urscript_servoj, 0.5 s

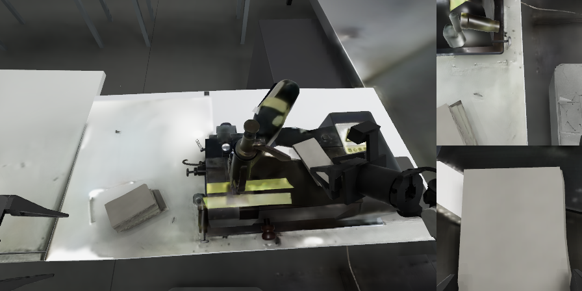R joints 13 -35 7 113 -33 -50 6, 495 -254 168, 59 33 -74, 38 -92 -11, 62. L joints -28 54 4 -118 14 6 65, 341 241 241, 6 -80 -59, -100 -4 -5, 80. Camera 320 -10 587, 48 -1 -88, -1 -100 1
servoj([0.2315, -0.6106, 0.1201, 1.9698, -0.5733, -0.8746, 0.1122]) # right
rq_move(80) # right
servoj([-0.4913, 0.9433, 0.0732, -2.0663, 0.2440, 0.0986, 1.1419]) # left
rq_move(28) # left

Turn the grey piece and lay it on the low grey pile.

servoj([0.2314, -0.6106, 0.1191, 1.9698, -0.5752, -0.8730, 0.1122]) # right
rq_move(26) # right
rq_move(25) # left
